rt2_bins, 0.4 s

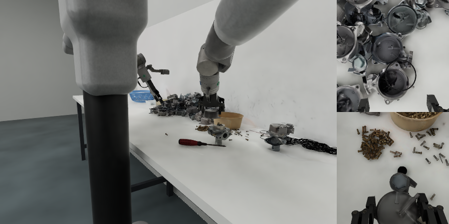R 363 -64 116, 52 50 -69, 69 -73 0, 54. L 396 419 94, 49 -7 -87, -16 -99 0, 72. Camera -156 -636 259, 49 85 -19, 86 -50 0

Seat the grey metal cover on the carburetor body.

0 130 110 126 129 127 129 127 128 128 128 128 128 128 0
